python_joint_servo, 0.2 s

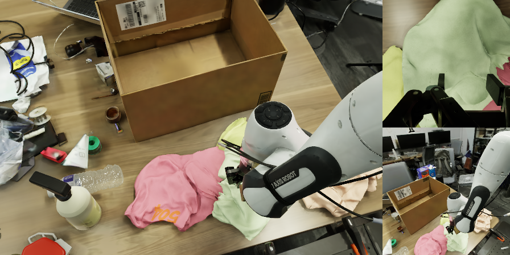R joints 8 14 9 -152 -10 165 32, 388 133 86, -2 -1 -100, 11 99 -1, 54. Camera 92 371 997, 48 -12 -87, -25 -97 0
arm.servo_j([0.135, 0.241, 0.156, -2.657, -0.170, 2.880, 0.552])
arm.gripper.move(0.054)

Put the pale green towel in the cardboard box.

arm.servo_j([0.163, 0.255, 0.132, -2.652, -0.213, 2.915, 0.595])
